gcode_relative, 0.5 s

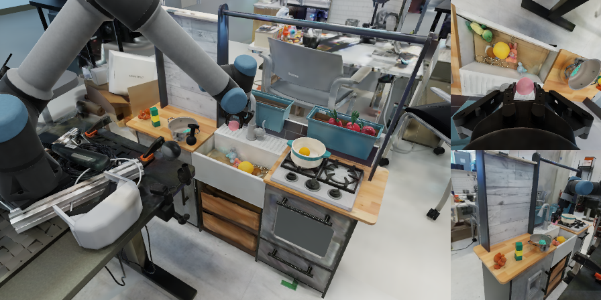R 656 -238 115, 16 23 -96, -32 93 17, 40. Camera -203 -747 758, 66 43 -62, 54 -84 0

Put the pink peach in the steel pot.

G91 G1 X-42.2 Y157.1 Z-5.0 A-6.5 B-7.1 C11.5 S0.1
